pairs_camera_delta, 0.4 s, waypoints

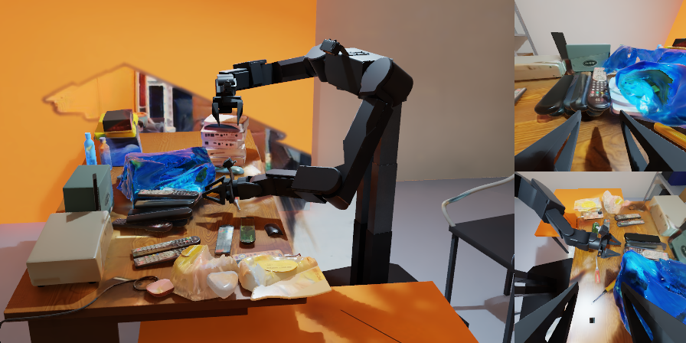R -101 -173 2070, 8 87 -49, -99 4 -10, 62. L -166 68 1960, -99 12 12, 7 -34 94, 58. Camera 816, 0 -94 -34

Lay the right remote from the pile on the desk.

R: position x=+0 y=+0 z=+0 grip=+1 | L: position x=-46 y=+5 z=+3 rotation rx=-0.2 ry=+0.0 rz=-0.6 grip=+1
